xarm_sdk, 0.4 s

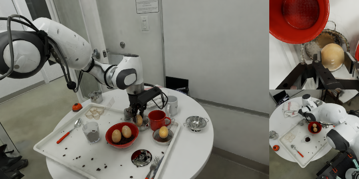R 721 -89 69, -3 1 -100, -98 19 3, 41. Camera 154 -534 620, 70 54 -46, 55 -82 -13
arm.set_servo_cartesian([721.4, -88.5, 68.7, 178.0, 0.0, -100.9])
arm.set_gripper_position(415)

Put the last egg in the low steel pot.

arm.set_servo_cartesian([729.6, -89.2, 58.6, 179.8, -0.2, -100.9])
arm.set_gripper_position(16)
